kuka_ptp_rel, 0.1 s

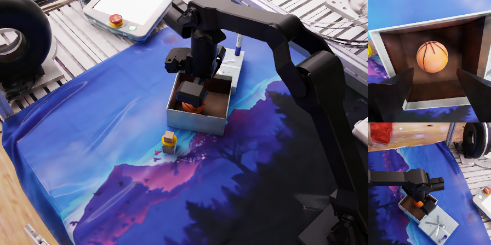R joints -1 134 115 -71 0 -30, 453 -12 69, 0 0 -100, 48 -88 0, 72. Camera 46 397 711, 45 -40 -80, -64 -76 1

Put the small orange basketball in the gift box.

PTP_REL {A1 -0.01, A2 -0.13, A3 0.92, A4 -1.02, A5 0.00, A6 -0.01}
GRIP(72.4)
